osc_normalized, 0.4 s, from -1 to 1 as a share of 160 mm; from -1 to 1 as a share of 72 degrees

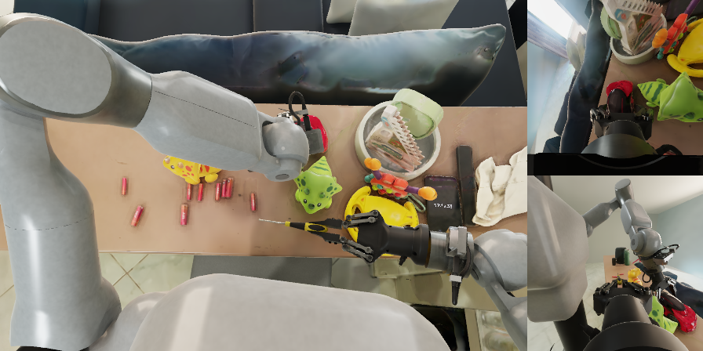R 224 -95 210, 7 97 -23, 100 -7 0, 15. L 450 -46 57, 45 -13 -89, -86 -33 -39, 89. Camera 115 -18 892, 28 3 -96, 13 -99 0

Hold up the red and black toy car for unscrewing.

[0.000, 0.000, 0.000, 0.000, 0.000, 0.000, 1.00, 0.025, -0.015, -0.039, 0.000, 0.000, 0.000, -0.99]
